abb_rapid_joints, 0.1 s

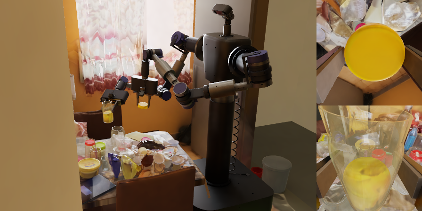R joints 120 -83 -76 -80 57 67 -56, 644 -132 242, 54 77 -34, 82 -57 0, 59. L joints 15 110 -33 -58 -54 105 -135, 431 -101 262, 4 -9 -100, 80 -59 9, 61. Camera 978 1677 932, -32 -88 -34, -94 34 0
T_ROB_R: MoveAbsJ [119.7,-83.4,-76.3,-80.4,57.4,66.7,-56.1], vmax, fine, tool0;
T_ROB_R: g_MoveTo 58.8;
T_ROB_L: MoveAbsJ [15.0,110.2,-33.1,-57.9,-53.8,105.1,-135.2], vmax, fine, tool0;
T_ROB_L: g_MoveTo 61.0;

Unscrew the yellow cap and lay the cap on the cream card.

T_ROB_R: MoveAbsJ [120.6,-80.8,-74.1,-72.6,61.7,65.5,-63.2], vmax, fine, tool0;
T_ROB_R: g_MoveTo 51.4;
T_ROB_L: MoveAbsJ [20.3,112.9,-28.7,-53.0,-49.7,97.0,-136.8], vmax, fine, tool0;
T_ROB_L: g_MoveTo 56.6;
